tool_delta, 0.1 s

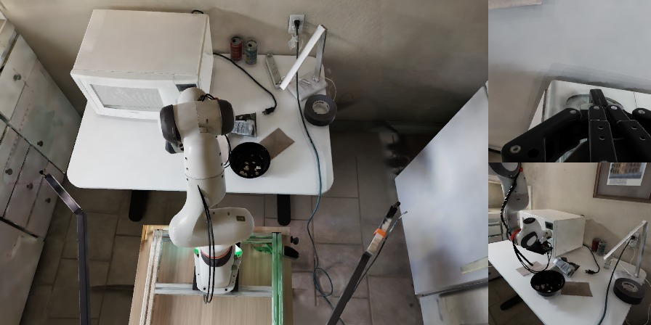R -229 1378 921, -13 83 55, -97 1 -25, 0. Camera 1428, 0 89 45, 100 0 0

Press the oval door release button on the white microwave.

R494498506500501500499
